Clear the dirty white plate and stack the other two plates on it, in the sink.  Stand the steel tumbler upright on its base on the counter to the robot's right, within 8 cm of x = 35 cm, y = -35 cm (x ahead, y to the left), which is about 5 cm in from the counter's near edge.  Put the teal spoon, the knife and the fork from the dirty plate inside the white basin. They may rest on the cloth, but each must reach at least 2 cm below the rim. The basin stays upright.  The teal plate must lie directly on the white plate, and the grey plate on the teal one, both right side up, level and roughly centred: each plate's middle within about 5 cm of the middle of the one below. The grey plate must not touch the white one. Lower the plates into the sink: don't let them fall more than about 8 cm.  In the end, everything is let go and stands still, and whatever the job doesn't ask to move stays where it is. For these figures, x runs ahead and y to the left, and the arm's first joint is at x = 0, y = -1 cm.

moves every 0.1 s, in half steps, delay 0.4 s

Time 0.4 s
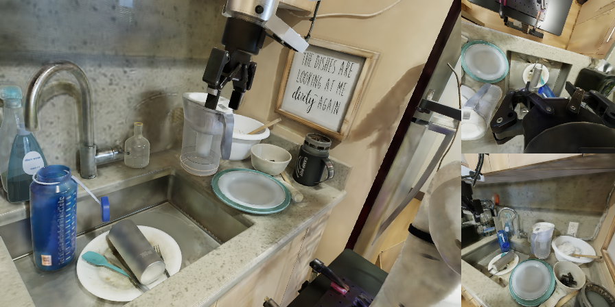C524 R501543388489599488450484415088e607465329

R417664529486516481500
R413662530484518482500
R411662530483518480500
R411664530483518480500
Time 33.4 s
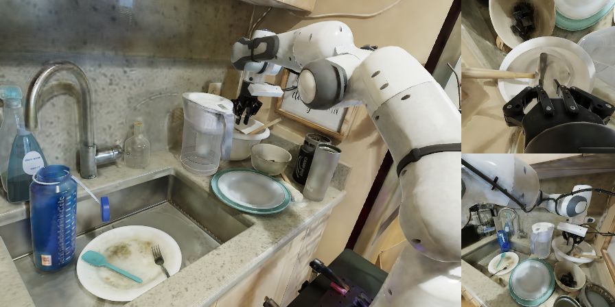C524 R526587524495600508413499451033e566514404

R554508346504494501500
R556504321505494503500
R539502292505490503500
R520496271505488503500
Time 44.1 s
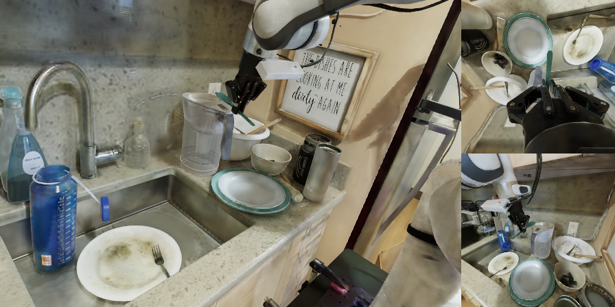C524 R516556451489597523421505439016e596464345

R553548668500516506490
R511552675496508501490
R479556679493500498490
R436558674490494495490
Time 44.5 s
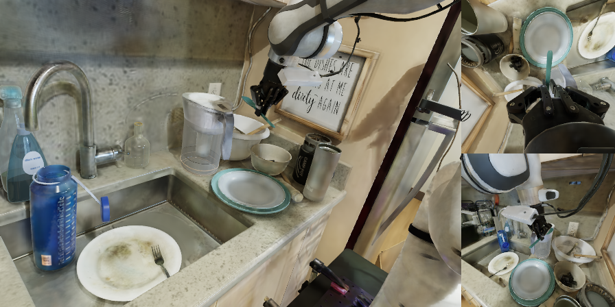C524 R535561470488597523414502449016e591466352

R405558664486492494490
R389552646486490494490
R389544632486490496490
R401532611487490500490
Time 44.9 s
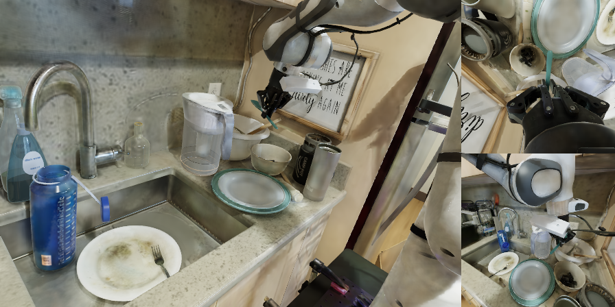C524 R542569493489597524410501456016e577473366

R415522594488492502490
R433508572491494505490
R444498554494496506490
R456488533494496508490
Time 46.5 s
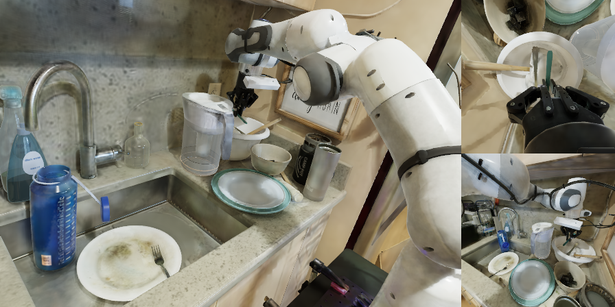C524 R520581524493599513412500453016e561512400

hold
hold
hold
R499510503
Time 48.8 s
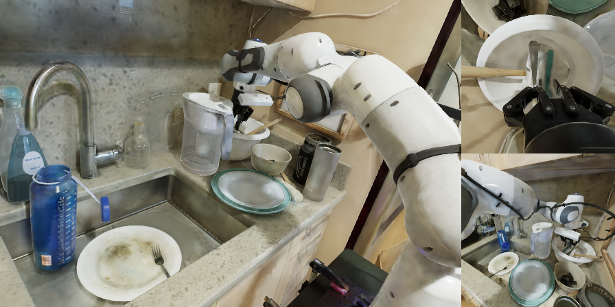C524 R518597527493599513412500452034e560522404

R501502497
hold
hold
hold
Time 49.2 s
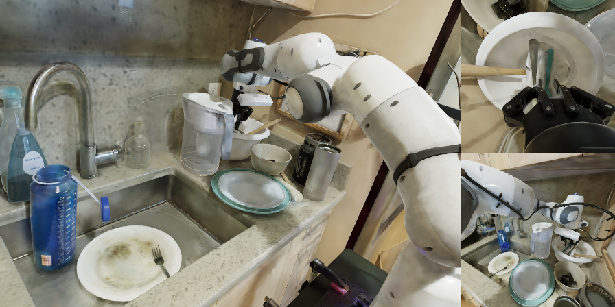C524 R518597528493599514412500452034e560522404

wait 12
R501486497
R501476497
R501444497
R503418495
R525402465
R546396441495498497500
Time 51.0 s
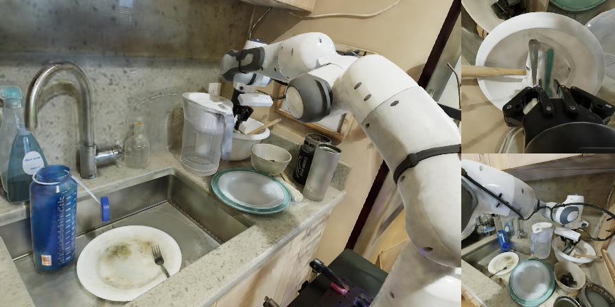C524 R518597528492599514412500452034e560522404

R577422404494498494500
R576454402494498494500
R592476372494498494500
R601490348496498493500
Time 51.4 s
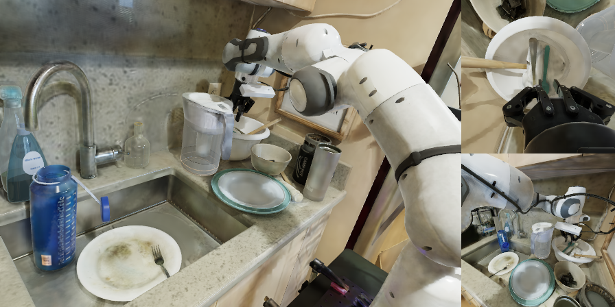C524 R517586528490598516412499452034e561516402

R614494325496498493500
R599498296494496495500
R586512269491496497500
R546530257488492495500
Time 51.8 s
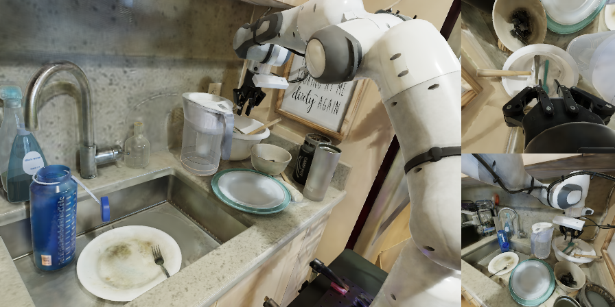C524 R526577517491599514413499451034e563497392

R512540255488488495500
R467532278492488496500
R436518306497488497500
R416510329499490498500
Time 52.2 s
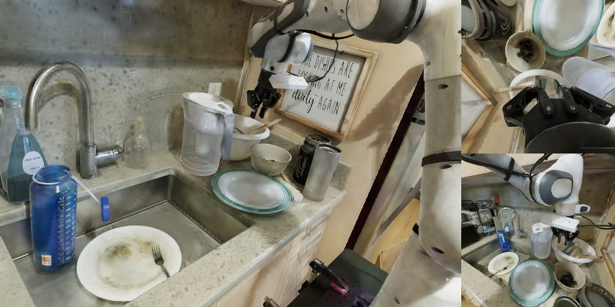C524 R537573495493599514415501448034e571479374

R409510346501492496500
R407514360501494496490
R406518368501496496490
R402524376501506496493
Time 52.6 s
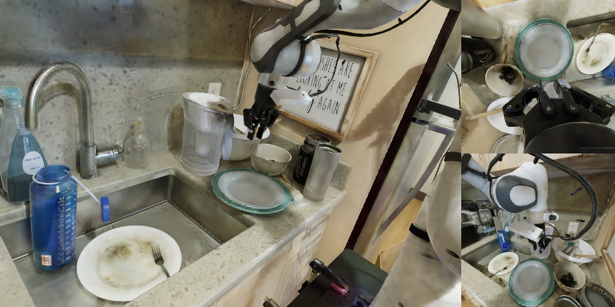C524 R530580461494600506420499439034e582468358

R399528381501516496500
R395534388500522494500
R392540392500526494500
R391560402500528494500
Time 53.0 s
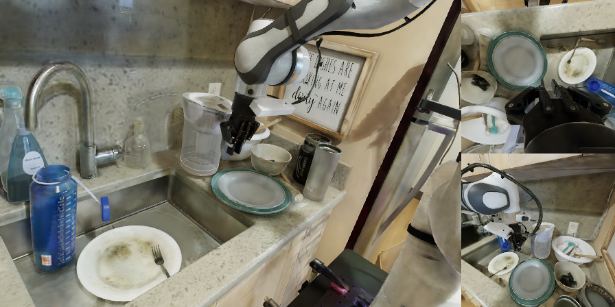C524 R514584435495600503426498433024e585466350

R388580412500530494500
R401614433500526494500
R411640451500522494500
R433662481501518496500
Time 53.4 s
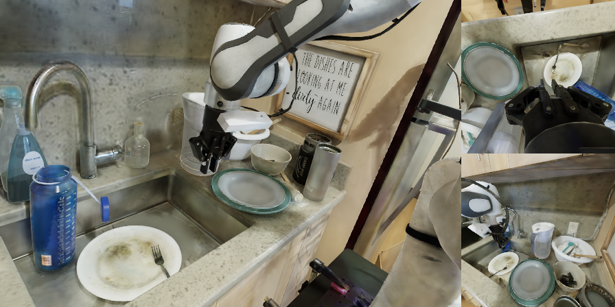C524 R498589412497600500422498437024e581466347

R449676506501516496500
R464670524501514497500
R470660532501514497500
R472636536502512499500
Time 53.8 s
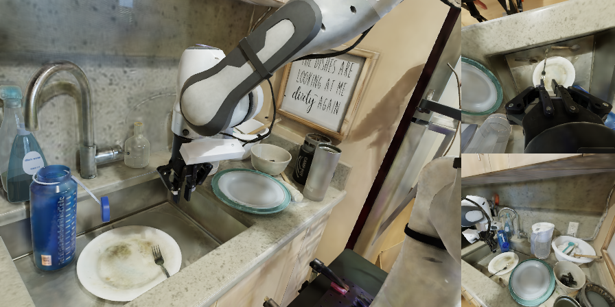C524 R486604395499600500418499443024e570470348

R472614536502510499500
R472584536500508500500
R473562534500506500500
R473538534501506502500
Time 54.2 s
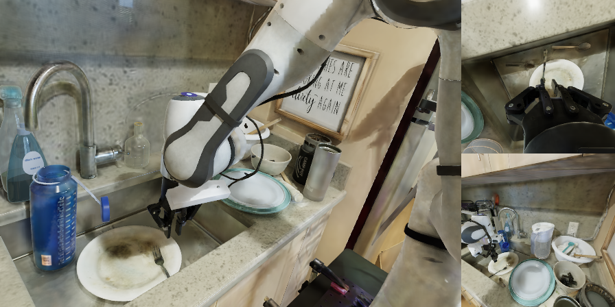C524 R484628393500600500416500445024e554478353

R475524533
R478514530
R480510529
R482510529
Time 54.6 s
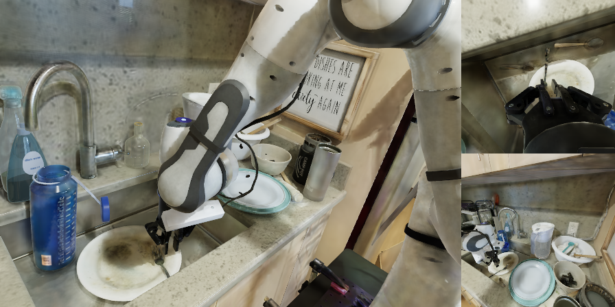C524 R483640393501600500415501447024e545485356

R482510529
R485510526
R489510518
R494508508
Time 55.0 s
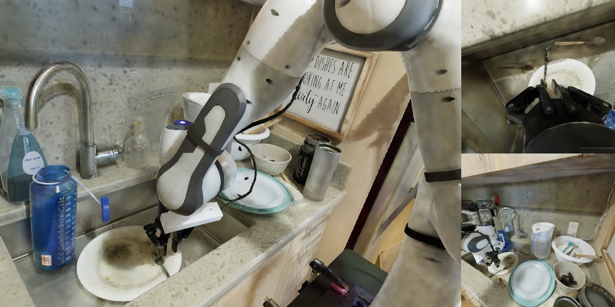C524 R482641394501600500415501447024e544487357

R497504499
R501500496
R503496495
R503494497
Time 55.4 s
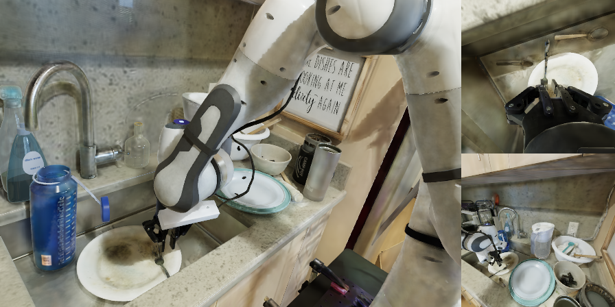C524 R480642397500600500414500449024e543488358

R503494497
R503494497
R503494497
R503494497
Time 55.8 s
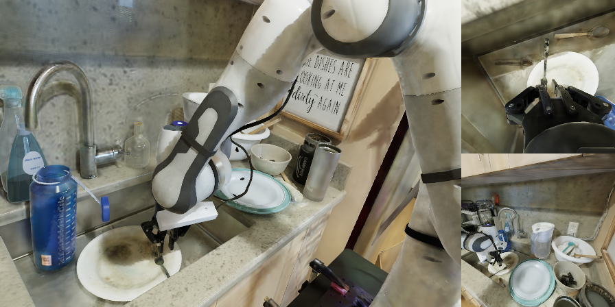C524 R480643397500600500414500449024e542489359

R504494499
R504494499
R504494499
R504494499
R504496499
R504498499
R504500499
R504502499
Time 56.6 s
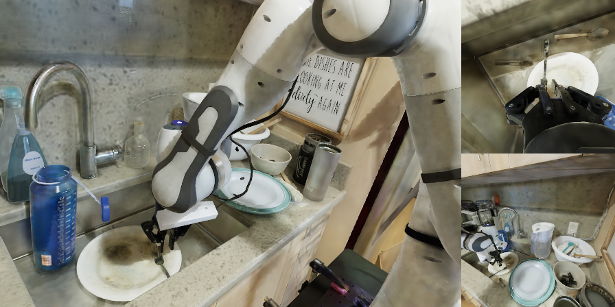C524 R480642397500600500414500449024e542489358

R504502499
hold
hold
hold
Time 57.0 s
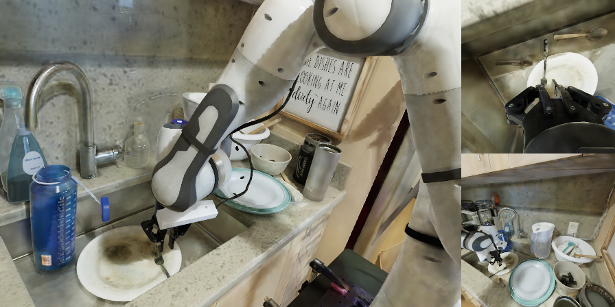C524 R480642397500600500414500449024e543488358

hold
hold
R500512500
R501524497
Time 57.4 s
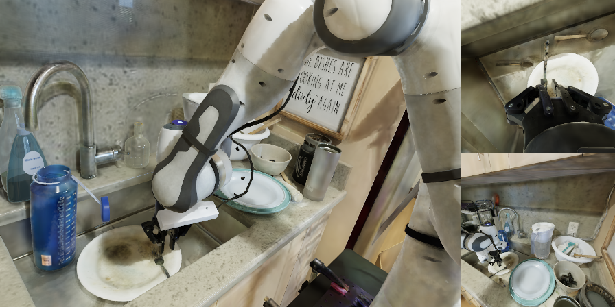C524 R480642397500600500414500449024e543489358

R502550493
R499574492
R496588495
R493592498
R488580502
R481564506
R477550507
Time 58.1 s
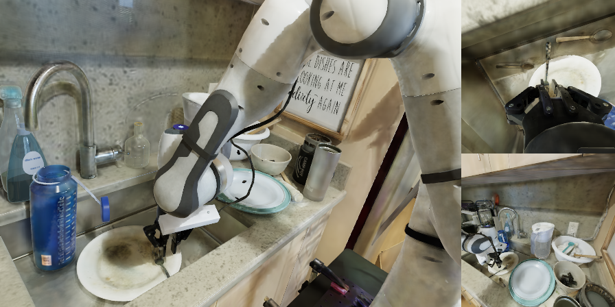C524 R482646396501600500414501449024e541490359

R477542507
R477534507
R479528507
R481524506
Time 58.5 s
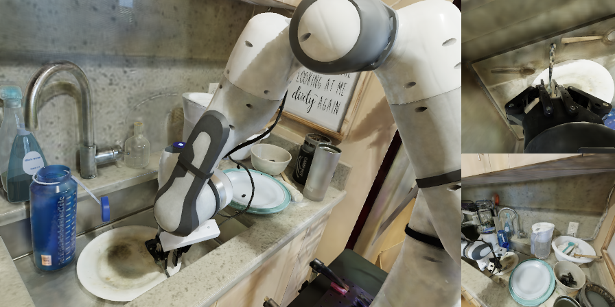C524 R484655395502600500414502449024e537495360

R482522504
R482522504
R487520504
R491516505
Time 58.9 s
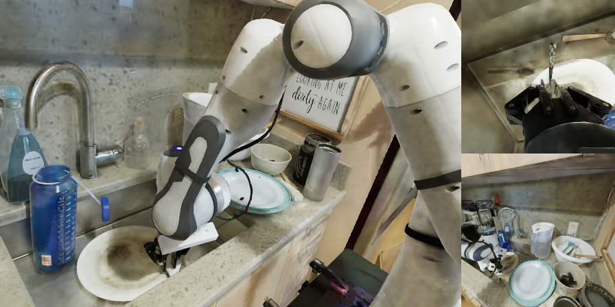C524 R483657395502600501414502449024e535498361

R495510504
R500506500500502500476
R503504497499502498476
R505504496499502498480
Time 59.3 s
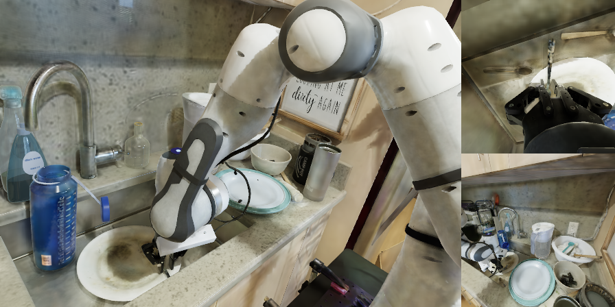C524 R481658395500600500414500449024e535499362

R503504497499500498489
R503502497499500498494
R503502497499500498494
R503502497499500498494
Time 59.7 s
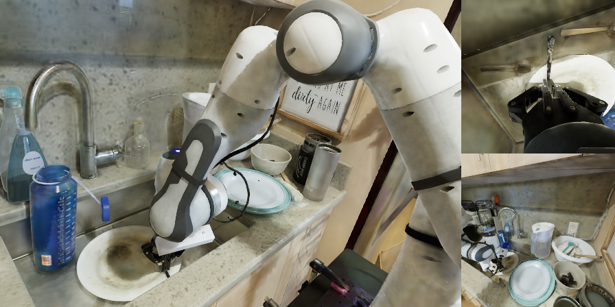C524 R480659396500600500414500449009e534500362

R503502497
R503502497
R503502497
R503502497
R503502497
R503502497
R503502497
R503502497
R503502497
R503502497
R503502497
R503502497
R503502497
R503502497
R503502497
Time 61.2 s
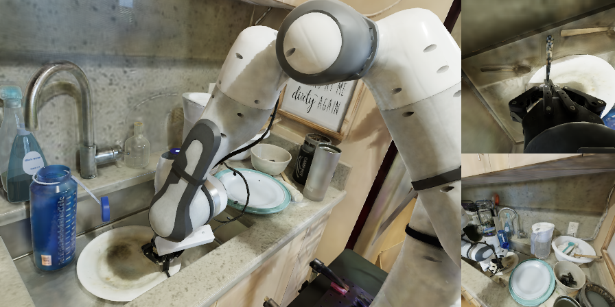C524 R480659396500600500414500449006e534500362

R503502497
R503502497
R503490497
R503478497
R503452501
R501424504
R500386513
R498350521504502505494
R503314529506502506494
R512292530506502506494
R523280533508502506494
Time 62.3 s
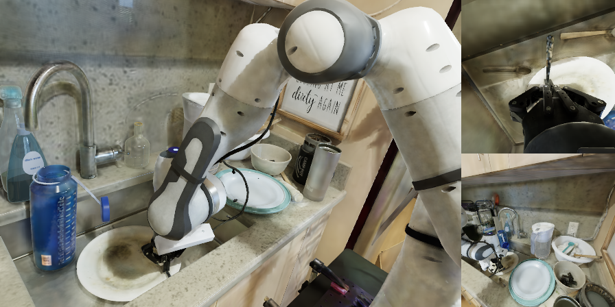C524 R481657395502600499414501449006e535498361

R530276535509504508494
R542278541509504508494
R550280545509504510494
R556286551509504510494
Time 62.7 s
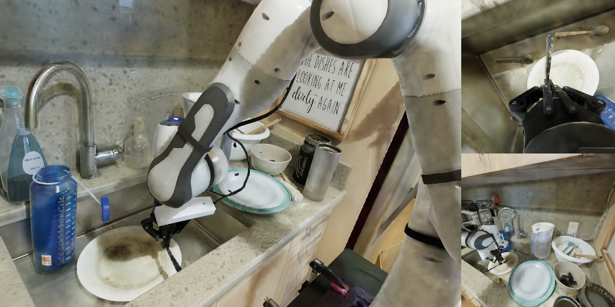C524 R479638400501600500414501448006e544487357

R559288555511504509494
R562292556511504509494
R563294560512504511494
R566300569512506511494
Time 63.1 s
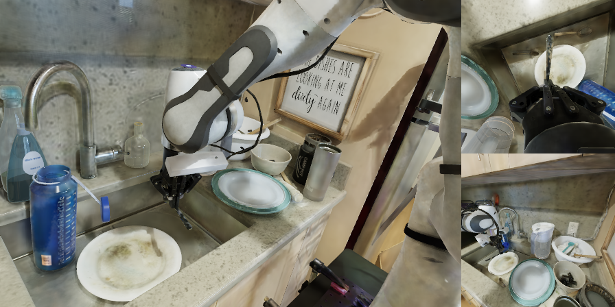C524 R482610407500600503414502449006e561474352

R569306579512504511494
R581326598514504510494
R591346614514500510494
R607386632516500510494
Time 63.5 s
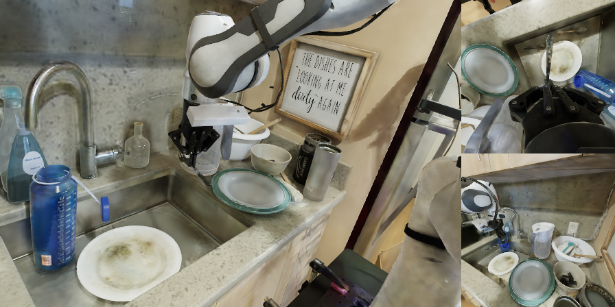C524 R489583416498600507413502450006e578467348

R617418643515498508494
R623460650513498507494
R623488650513498507494
R617512652513498507494
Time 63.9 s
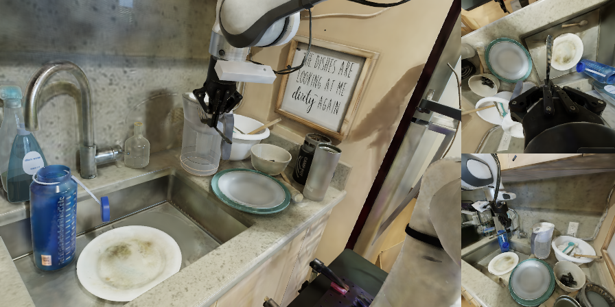C524 R499560430494599512412500453006e590465345

R610528654513498508494
R600538661513498508494
R592542670515498508494
R571542683515498508494
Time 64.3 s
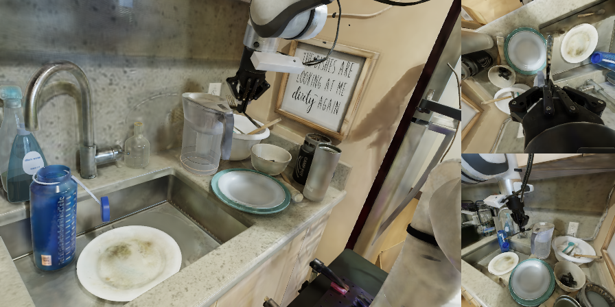C524 R518555450493599515411501454006e594465347

R553544693516498505494
R517542700513498502494
R489542705510498499494
R455538701507496496494
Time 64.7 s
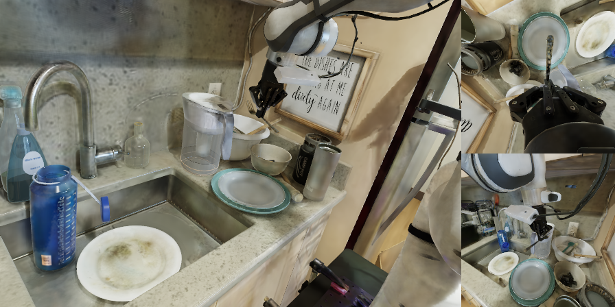C524 R535563470490598518411499454006e588467354

R431536694503496497494
R422528678501496497494
R424520665
R439508643502496499494
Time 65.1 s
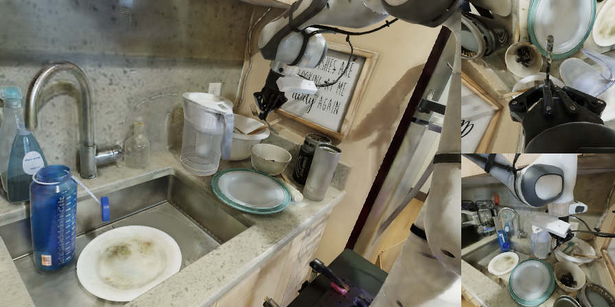C524 R539571494488597520411498454006e574475369

R450498627
R466488603
R477480585505502503494
R488472562508504504494
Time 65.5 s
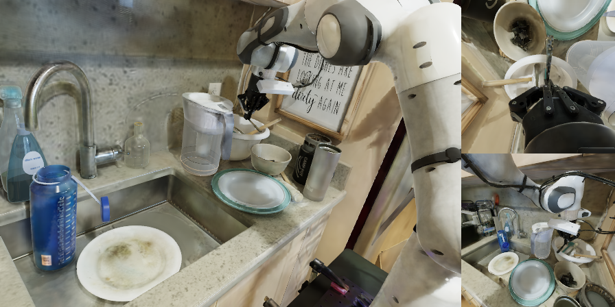C524 R527579514490598518412500452006e562493387

R496466547508504504494
R501464537508506506494
R503462529506506506494
R506462525506506506494
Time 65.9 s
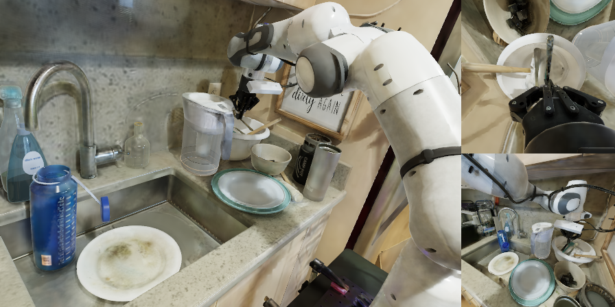C524 R522584524491598516413500450006e560508398

R507462523506504506494
R508468518504504505494
R506478511
R501490504
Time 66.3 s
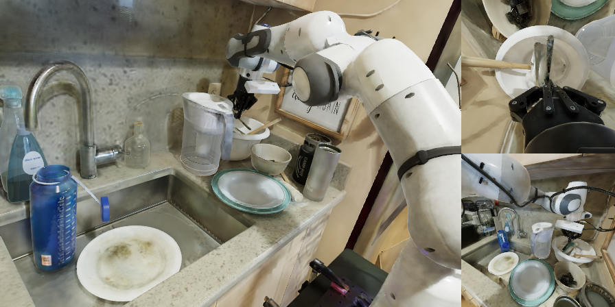C524 R520584527491598517413501450006e561512400

hold
R497502497
R497504497
hold
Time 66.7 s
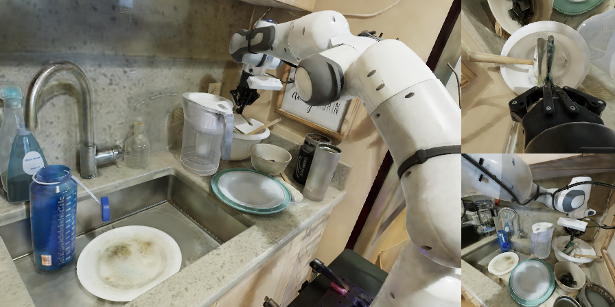C524 R522579530489598519412500452006e562512401

hold
hold
R499514503
R495526506
